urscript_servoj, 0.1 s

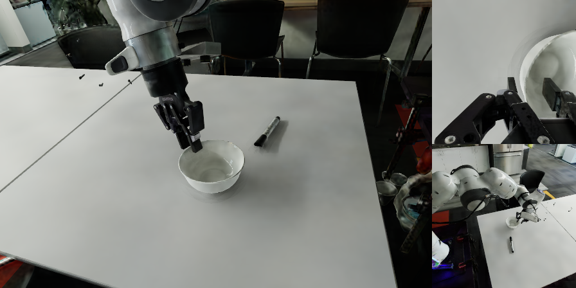R joints -8 57 18 -78 -5 118 -55, 657 93 73, -26 15 -95, -82 48 30, 38. Camera 462 493 405, 26 -75 -61, -96 -27 -8
servoj([-0.1458, 0.9940, 0.3100, -1.3553, -0.0830, 2.0616, -0.9521])
rq_move(145)

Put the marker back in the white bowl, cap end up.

servoj([-0.2087, 0.8234, 0.3257, -1.5164, -0.0919, 2.0857, -1.0041])
